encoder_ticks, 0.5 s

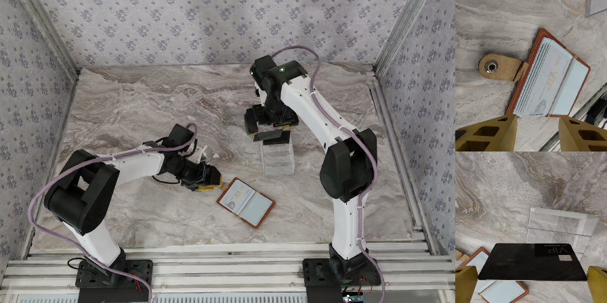R joints 26 116 111 -78 0 15, 372 -122 162, 11 4 -99, 21 -98 -2, 84. L joints -32 99 51 -21 40 -33, 241 36 59, -9 -69 -71, -7 -71 70, 29. Camera -166 -7 970, 50 0 -87, 0 -100 -1
2347,3370,3315,1156,2054,2218,84,1681,3178,2633,1809,2509,1676,29

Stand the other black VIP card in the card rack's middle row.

2300,3536,3518,986,2041,2249,81,1680,3178,2631,1809,2509,1676,28
